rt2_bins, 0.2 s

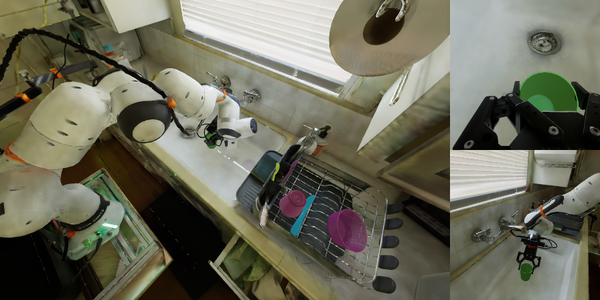R 603 27 93, -17 74 -65, 97 25 2, 77. Camera 198 -474 837, 44 40 -81, 67 -74 0

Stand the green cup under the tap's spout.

0 139 135 126 128 128 110 149
